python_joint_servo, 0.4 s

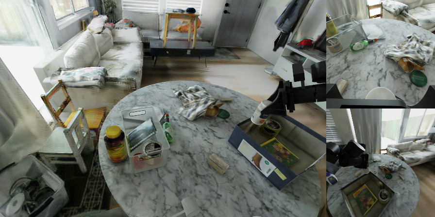R joints -35 101 102 -48 -45 -39, 414 -170 242, 80 30 -52, 37 -93 3, 46. Camera 295 453 604, 59 -51 -63, -61 -79 6
arm.servo_j([-0.615, 1.770, 1.775, -0.836, -0.780, -0.689])
arm.gripper.move(0.046)

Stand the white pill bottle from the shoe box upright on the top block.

arm.servo_j([-0.418, 1.546, 1.531, -0.636, -0.524, -0.383])
arm.gripper.move(0.035)
